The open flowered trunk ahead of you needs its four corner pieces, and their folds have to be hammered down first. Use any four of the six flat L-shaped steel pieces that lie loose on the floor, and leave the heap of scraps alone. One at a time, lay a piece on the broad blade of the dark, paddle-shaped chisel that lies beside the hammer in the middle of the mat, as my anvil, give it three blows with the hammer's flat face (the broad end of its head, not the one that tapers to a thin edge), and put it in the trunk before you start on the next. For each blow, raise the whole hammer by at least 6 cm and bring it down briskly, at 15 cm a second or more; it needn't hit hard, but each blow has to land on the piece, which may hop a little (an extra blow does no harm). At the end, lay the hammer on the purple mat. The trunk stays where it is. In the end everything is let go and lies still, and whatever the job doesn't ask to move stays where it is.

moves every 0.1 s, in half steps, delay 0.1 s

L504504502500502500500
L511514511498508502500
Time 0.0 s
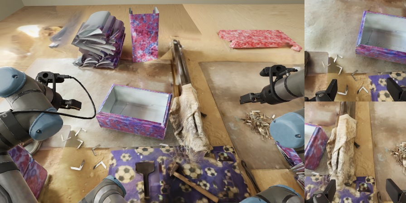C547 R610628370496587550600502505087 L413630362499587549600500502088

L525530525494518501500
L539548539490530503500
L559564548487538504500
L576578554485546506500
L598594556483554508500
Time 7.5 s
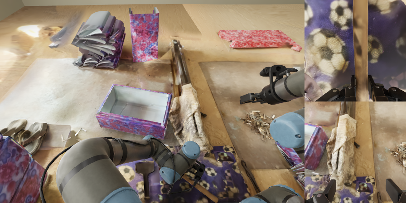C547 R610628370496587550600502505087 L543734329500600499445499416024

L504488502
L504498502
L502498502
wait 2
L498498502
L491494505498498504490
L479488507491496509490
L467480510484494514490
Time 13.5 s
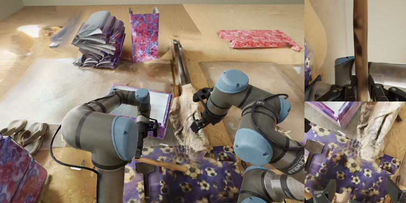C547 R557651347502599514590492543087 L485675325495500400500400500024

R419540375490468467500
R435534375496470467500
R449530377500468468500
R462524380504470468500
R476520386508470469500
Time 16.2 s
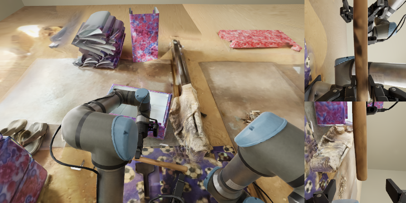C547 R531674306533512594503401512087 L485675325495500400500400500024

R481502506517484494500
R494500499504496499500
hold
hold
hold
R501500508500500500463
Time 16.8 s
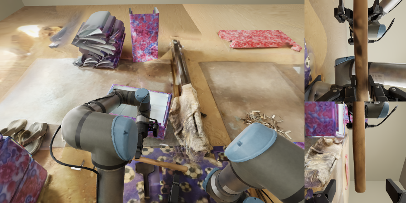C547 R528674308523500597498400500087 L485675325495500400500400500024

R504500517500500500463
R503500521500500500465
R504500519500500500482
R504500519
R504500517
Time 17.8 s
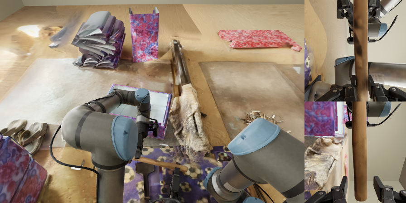C547 R529674314523499597498400500050 L485675325495500400500400500024

R503500510
R503500508
R501500508500498502500
R501500506
R501502506
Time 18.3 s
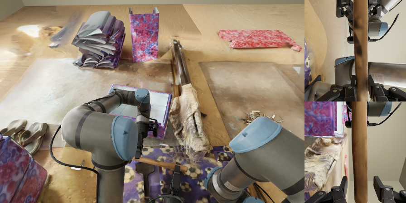C547 R529674316523499597499400500050 L485675325495500400500400500024

R501502506
R501500506
R501500506
R501500506
R501500506
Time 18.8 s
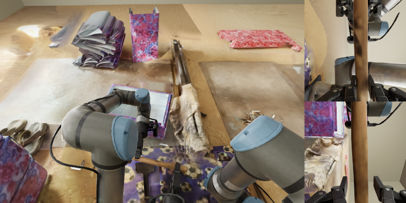C547 R530674317522499597499400500050 L485675325495500400500400500024

R501500506
R501500506
R501500506
R501500506
R501500504
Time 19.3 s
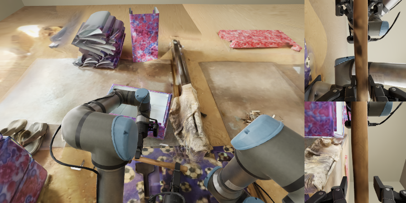C547 R530674319522499597499400500050 L485675325495500400500400500024

hold
hold
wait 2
R500500500500500500460
R500500500500500500460
R500500500500500500460
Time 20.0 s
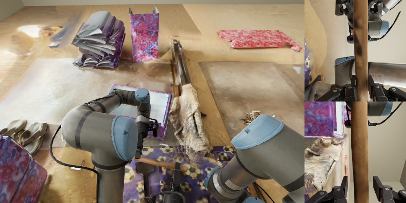C547 R530674319522499598499400500040 L485675325495500400500400500024

R500500500500500500469
R500500500500500500473
R500500500500500500473
R500500500500500500473 L500500500500500500524
L500500500500500500524
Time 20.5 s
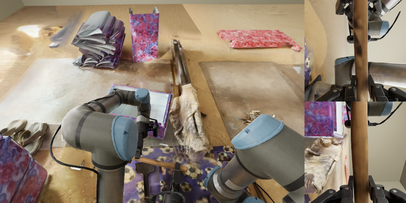C547 R530674319522499598499400500028 L485675325495500400500400500024

L500500500500500500524
L500500502500500500515
L501500510
L502500518
L502502520
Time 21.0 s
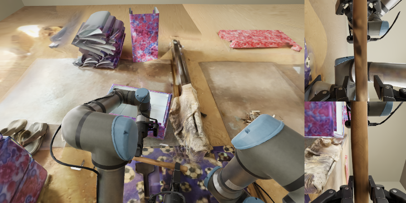C547 R530674319522499598499400500028 L485675325495500400500400500048

R499500496 L502502520
R497500492 L500502520
R498500488 L500500520
R497500490 L500502516
R497500490 L500502514
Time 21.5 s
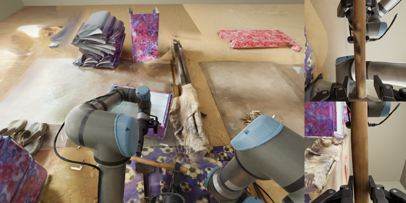C547 R530674317522499598499400500028 L486675330495500400500400500048

R497500490 L500502514
R498500488 L498500514
R498500488 L499502512
R497500490 L499502510
R497500492 L501502510
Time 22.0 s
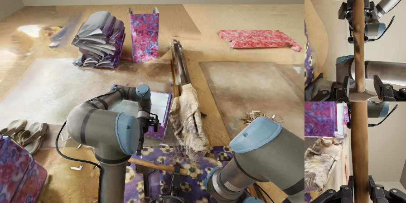C547 R529674315522500598499400500028 L486675332495500400500400500048

R499500494 L499502508
R499500494 L499502508
R499498494 L499502508
R497498494 L499502508
R499498494 L499502508
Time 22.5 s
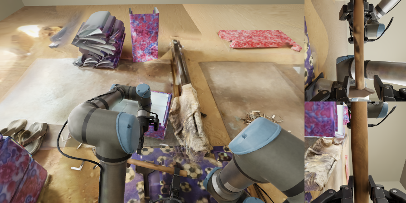C547 R529674314522500598499400500028 L486675334495500400500400500048

R499500494 L499502508
R499500494 L499502508
R499500494 L499502506
R499500494 L499502508
R499500494 L499502508
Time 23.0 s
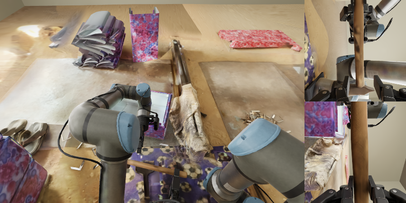C547 R529674313522499598499400500028 L486675335495500400500400500048

R499500494 L499502508
R499500494 L499502506
R499500494 L499502508
R499500496 L499500506
hold
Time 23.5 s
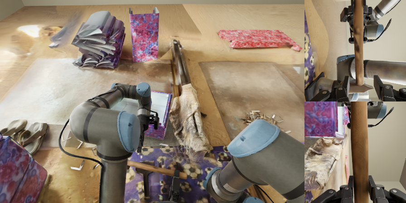C547 R529674312522499598499400500028 L486675336495500400500400500048

hold
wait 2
L482516528512492498500
L439540587543476493500
L395554644571462493500
L394540638567464496500
